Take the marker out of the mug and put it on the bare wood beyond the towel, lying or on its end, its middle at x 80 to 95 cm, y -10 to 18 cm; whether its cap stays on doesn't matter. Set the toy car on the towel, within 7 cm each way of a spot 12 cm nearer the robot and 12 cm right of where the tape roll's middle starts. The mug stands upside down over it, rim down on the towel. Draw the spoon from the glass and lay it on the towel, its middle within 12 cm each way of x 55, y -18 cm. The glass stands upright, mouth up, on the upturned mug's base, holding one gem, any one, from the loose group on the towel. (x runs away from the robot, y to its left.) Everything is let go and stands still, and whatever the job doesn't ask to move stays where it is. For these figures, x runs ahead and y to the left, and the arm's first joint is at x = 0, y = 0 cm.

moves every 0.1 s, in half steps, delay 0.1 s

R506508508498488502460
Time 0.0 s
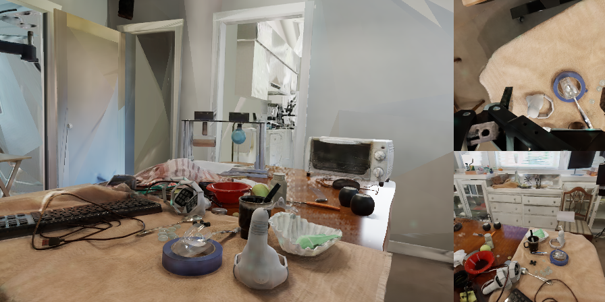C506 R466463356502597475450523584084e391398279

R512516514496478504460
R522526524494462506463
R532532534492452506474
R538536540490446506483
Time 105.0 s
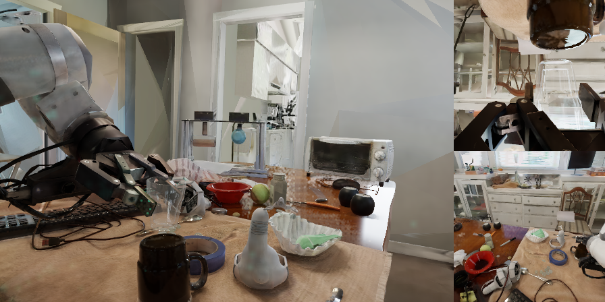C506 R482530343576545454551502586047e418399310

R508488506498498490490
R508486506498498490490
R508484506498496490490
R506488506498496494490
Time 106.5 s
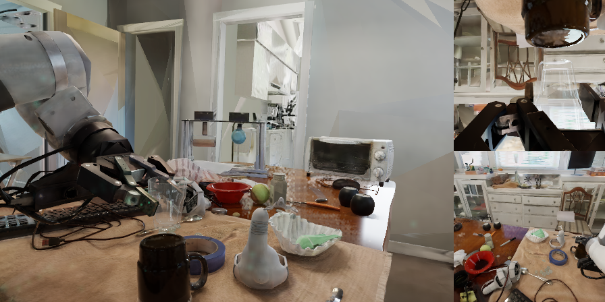C506 R482530344579542455550500587047e421400312

R496520504
R498520504
R498522504
R500520502
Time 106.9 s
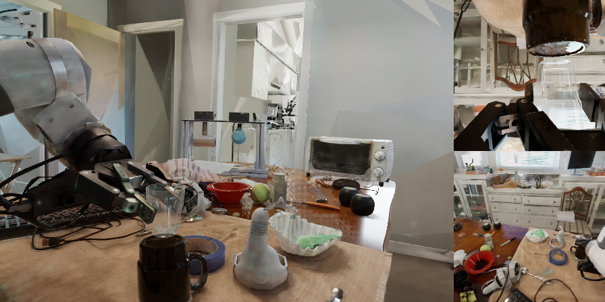C506 R482533344579542455550500587047e424401314

R500516502
R502510502
R502506502
R502504500
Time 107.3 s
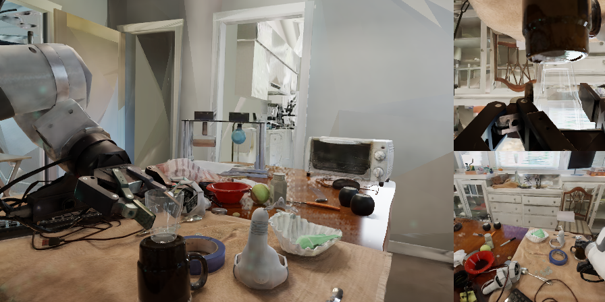C506 R482534345579542455550501587047e425402316

R502504500
hold
R500504500500502500533
R500502500500502500533
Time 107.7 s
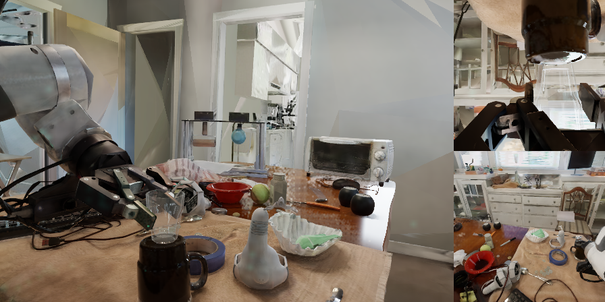C506 R482534344578542454550501586047e426402316

R500500500500500500533
R500500500500500500525
R500500500500500500516
R500500500500500500507
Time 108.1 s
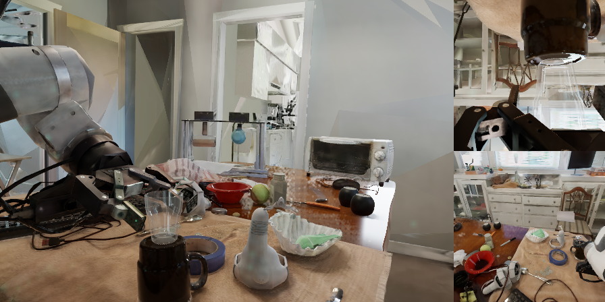C506 R482535345578542454550501586080e426402316

hold
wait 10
R476488514
R454476530
R448472530
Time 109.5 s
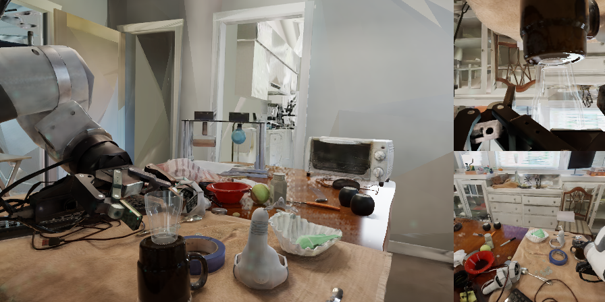C506 R481534346579542454550500587080e425402316

R448470550510506512500
R456470564520510522500
R472470554518510522500
R492476560524510528500
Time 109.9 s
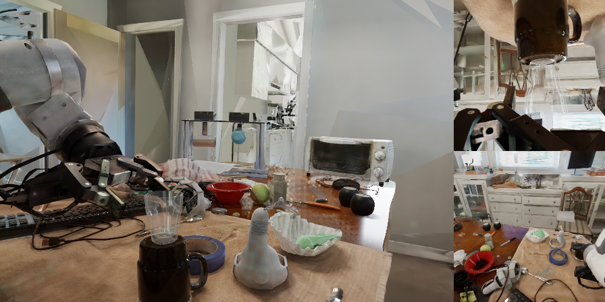C506 R474532354575548454554497584080e422401316

R506486560530510534500
R516496566536512540500
R526496568540514542500
R528496572540514544500
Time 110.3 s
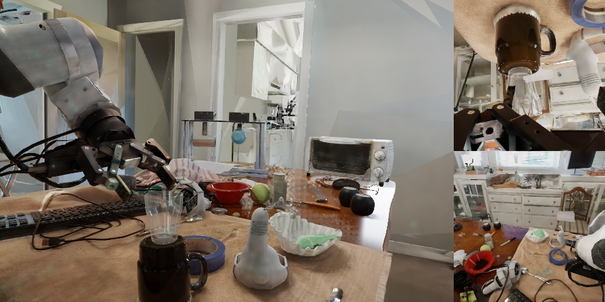C506 R475531364563566458559494580080e420400312

R526496574542514544500
R524496576542514544500
R522496578542512542500
R524496580542512540500
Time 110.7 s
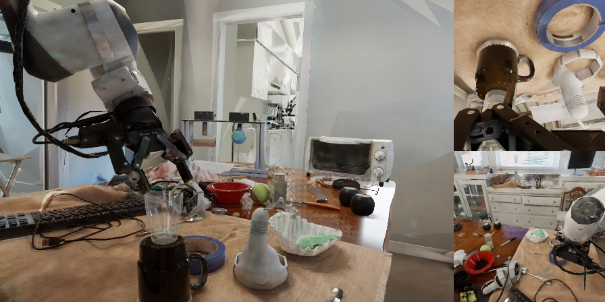C506 R479532374544584468568492573080e421399309

R524496582542512540500
R524500582544512540500
R524504586544512542500
R526506588544514542500
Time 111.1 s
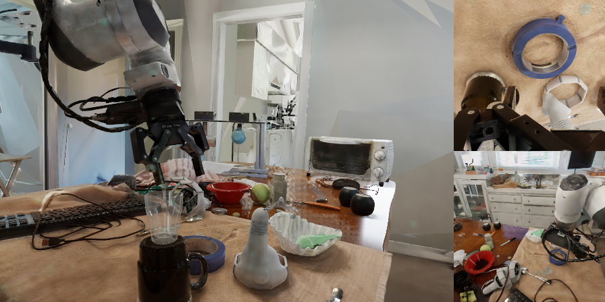C506 R481531385524596483575492566080e425400309

R530506590544514542500
R530528582536512536460
R528544572528510528460
R522554562520508522460
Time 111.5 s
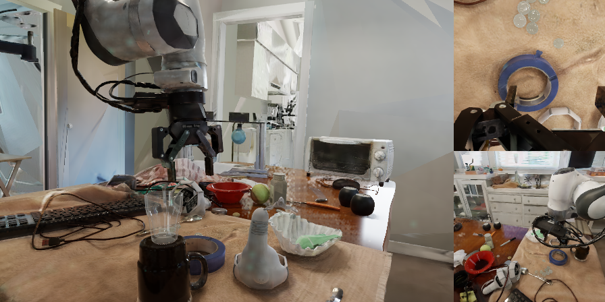C506 R485534395506600498581497559067e432402311

R516552554516506516461
R514544542510504510470
R512534532508502506480
R512524524504502502490
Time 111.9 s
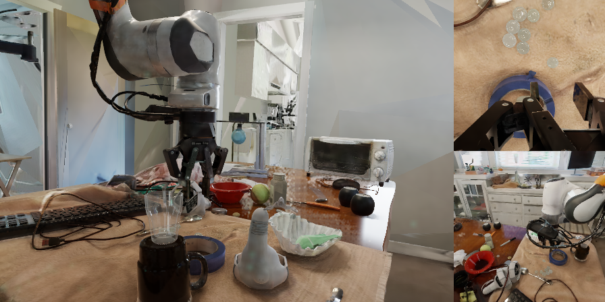C506 R485542399498600500582501557028e440407315

R512518520
R512514518
R510514516502502496500
R510514514
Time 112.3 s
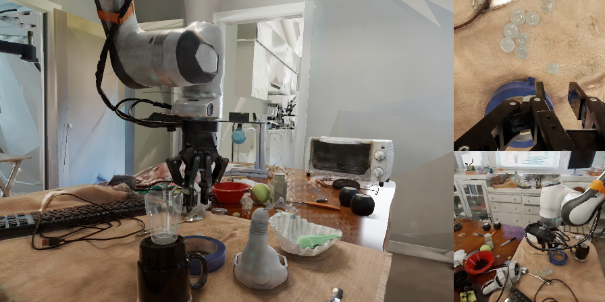C506 R486546400497600499582503557027e443409317

R510514514502502496500
R510508514
R510502514504502496500
R510496514504502496500
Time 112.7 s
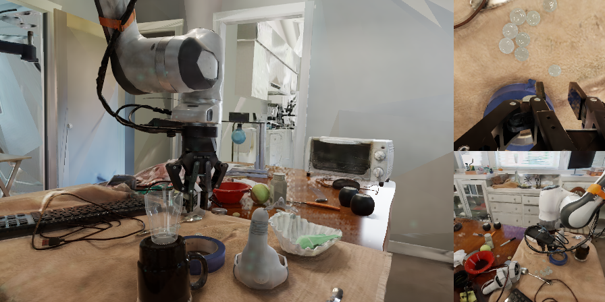C506 R485548400497600498582503557027e445410318

R510494514504502496500
R510492512506502496500
R510494512506502496500
R508494510504502496500
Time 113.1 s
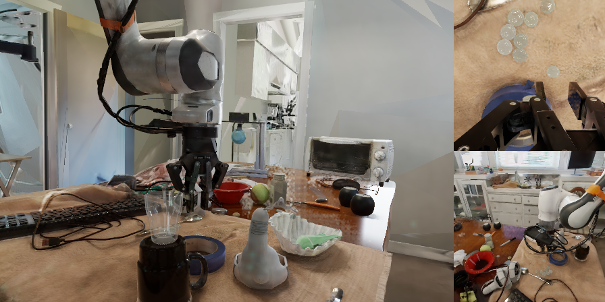C506 R486548401498600499582502557027e445410318

R506496506
R502498502
hold
hold
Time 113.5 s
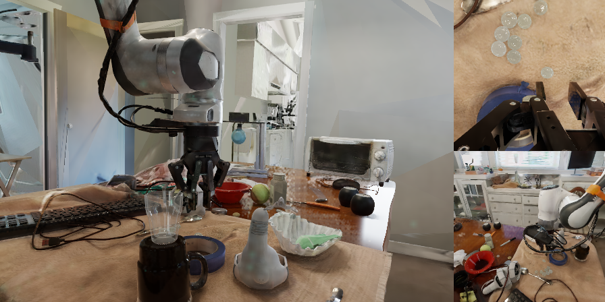C506 R487548402499600500583501556027e445411318

hold
hold
R500526496
R500546496
R498550496
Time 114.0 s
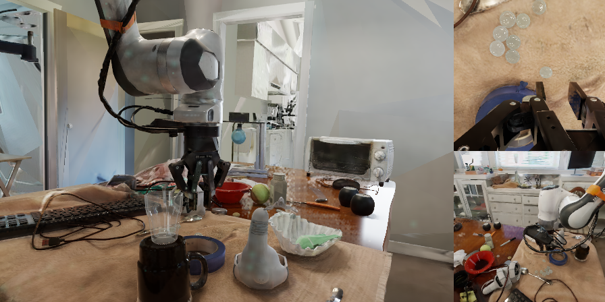C506 R487549402500600500583500556027e446411319

R496556496
R496552498
R498548500
R498540502
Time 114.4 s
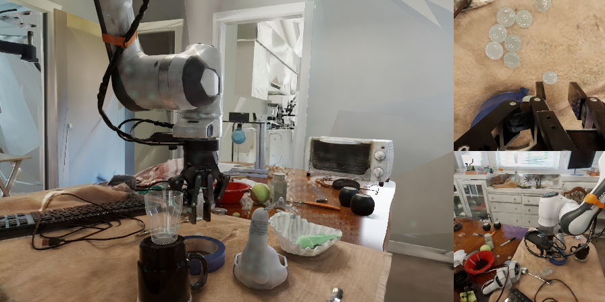C506 R487557401500600500583500556027e449414321

R498534502
R500524504
R502520504
R502520504
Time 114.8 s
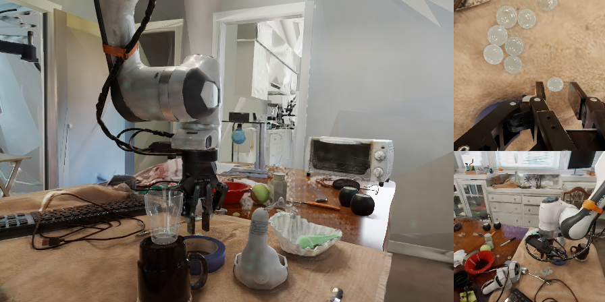C506 R487561401500600500583500556027e450416323

R502520506
R502524506
R502520506
R504514506
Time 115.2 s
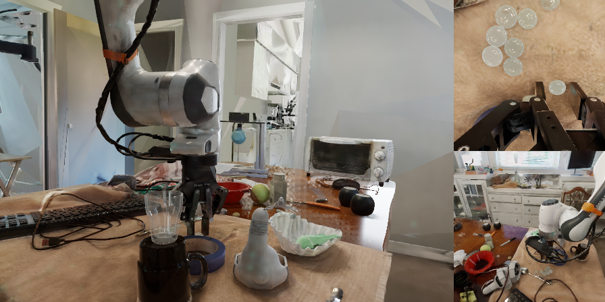C506 R486563400500600500583500556027e451417324

R504510506
R504510506
R504510506
R504510506
R504510506
R502510504500500502473
R502510504500500502473
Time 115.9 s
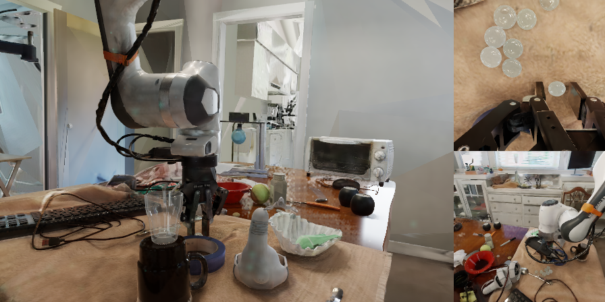C506 R487563401500600500583500556024e451417324

R500510504500500502475
R496510500500500502484
R496510500500500502484
R496510500500500502484
R496510500
R496510500
R496510500
R496510500
R496510500
R496510500
R496510500
R496510500
R496510500
R496510500
R496510500
R496510500
R496476500
R496442500
R494396488498498502490
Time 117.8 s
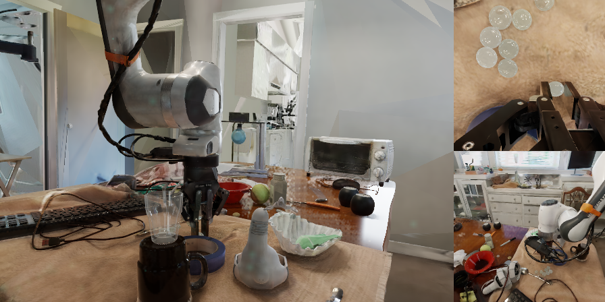C506 R488562402500600501583499556016e450416323

R490354472496494502490
R486330434492486500490
R484364432492488498490
R474372404490484498490
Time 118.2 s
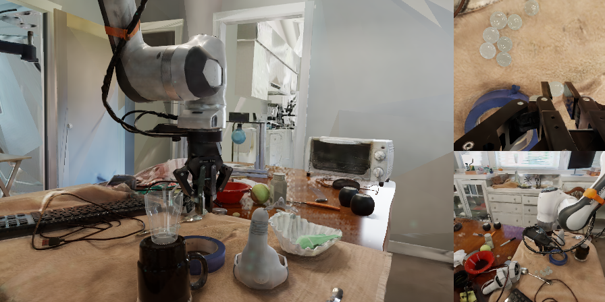C506 R490544402501600501581498558016e444410318

R465386378488478498490
R464416394490482500490
R465408378488478498490
R463408362488474498490
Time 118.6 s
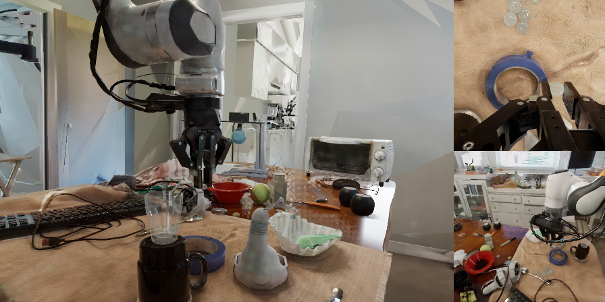C506 R489532392503600499576498565016e431402309

R465426384490478500490
R465420370492476498490
R463436370494476500490
R463446364496474502490
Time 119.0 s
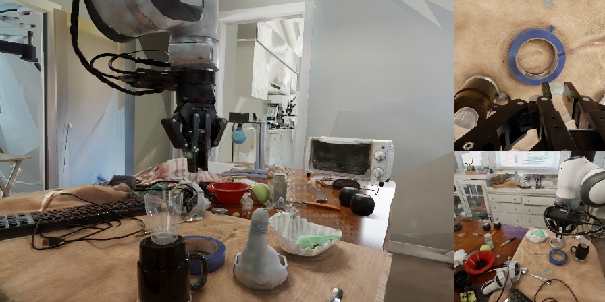C506 R487522379505600496568499573016e418397302

R463454364498476504490
R463464390498480504490
R460478396500480506490
R456490404502480508490
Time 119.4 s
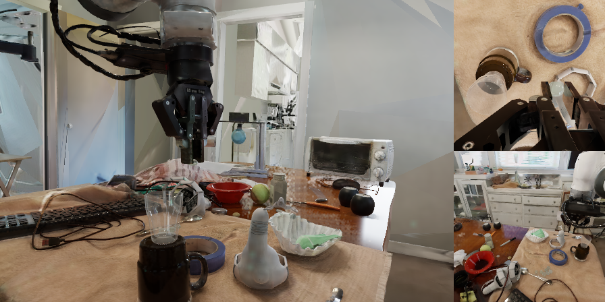C506 R487517364505600496561500579016e406396295

R456500408504482510490
R458500416504484510490
R462498432504486508490
R464504448504488506490
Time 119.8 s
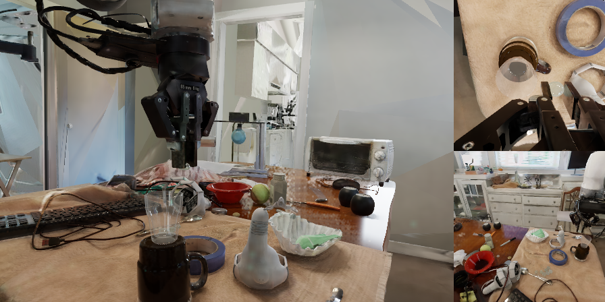C506 R485518353502600498556501583016e401396290

R464508460504490506490
R466512468504492504490
R470512474504494504490
R474512476504494502490
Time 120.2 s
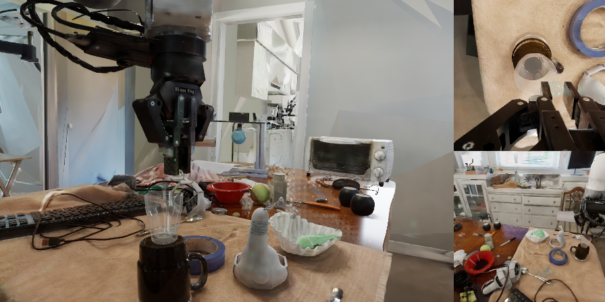C506 R483520349500600498553502585016e399396288

R476512478504494502490
R478512478504496502490
R480508482504496502490
R480504486504496500490
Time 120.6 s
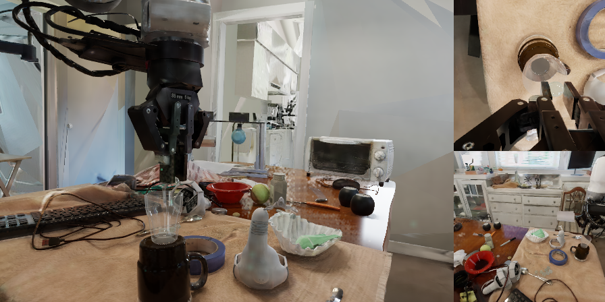C506 R483522347499600498553502585016e399396288

R482500490504496500490
R482500492
R482498492
R482498492
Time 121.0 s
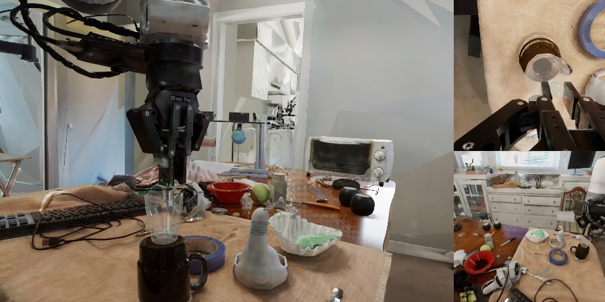C506 R482523346499600498552502585016e399396288

R484496492
R488496494
R494496496
R496498498
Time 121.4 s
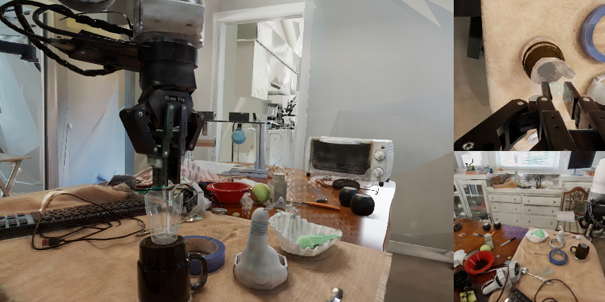C506 R480522345499600500551501586016e397396287

hold
hold
R502502504
R502502504
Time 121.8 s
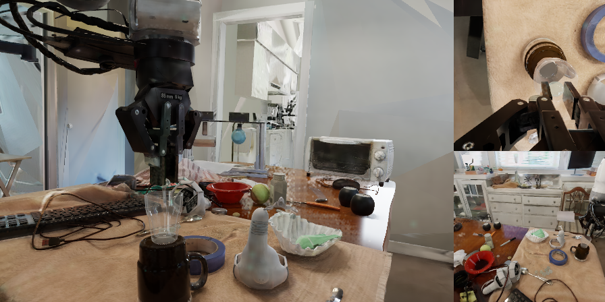C506 R480522345500600500551500586016e395397286

R502502504
R502502502
R502502502
R504502502
R504502502
R504502502
R504502502
R504502502
R504500502
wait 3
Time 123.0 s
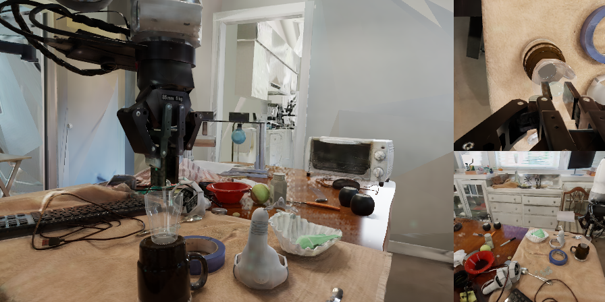C506 R480522346499600500551500586016e396396287

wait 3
R498508500
R498514500
R498520502
R498520504
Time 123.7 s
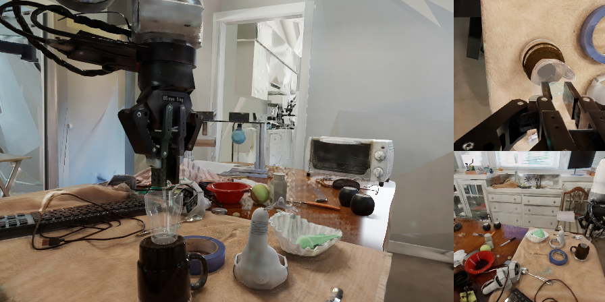C506 R480523346499600500551501586016e397396287

R498522502
R496522502
R496524500
R496518500
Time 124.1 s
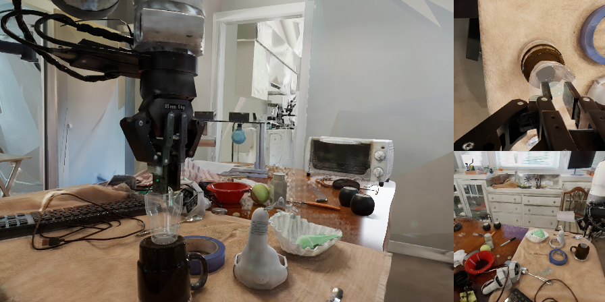C506 R481526346499600500552501586016e400396288

R494514498
R494508496
R494506496
R494504496
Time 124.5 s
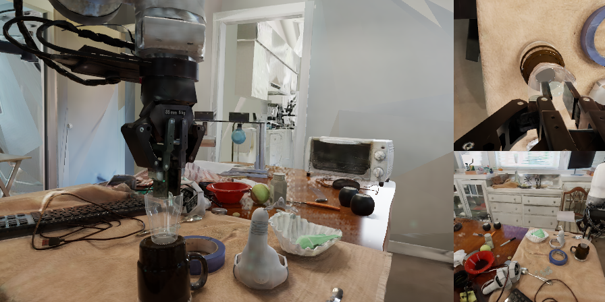C506 R481527347498600500552501586016e401396289

R494504496
R494504496
R496502496500498498514
R498500496500498498506
R500496498500500498506
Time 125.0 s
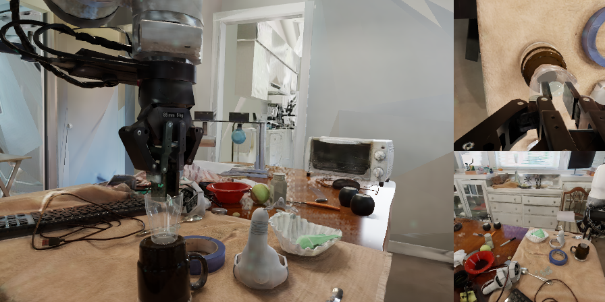C506 R480528346499600500552500586022e401396289

R500496498
hold
hold
hold
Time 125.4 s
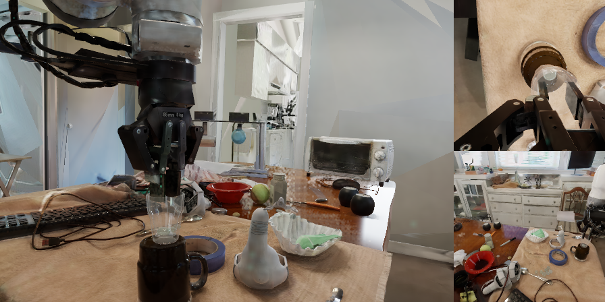C506 R480528346499600500551500586022e400396289

hold
hold
hold
hold
